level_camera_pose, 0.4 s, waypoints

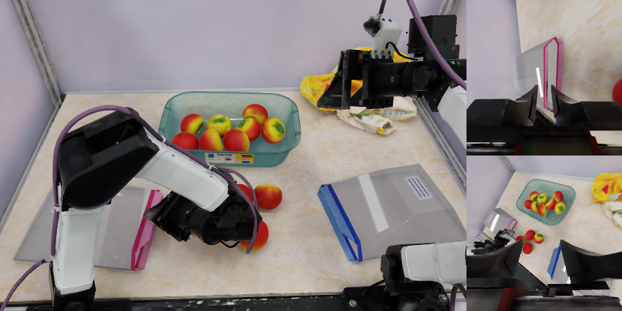R 205 455 631, -59 46 67, 81 33 49, 87. L -167 680 519, -58 44 68, 57 82 -4, 30. Camera 750, 0 69 72, 100 0 0
R551614408441546567581533549087 L458670380442544568557582496030

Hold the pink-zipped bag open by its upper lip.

L457672380443544569557582494030
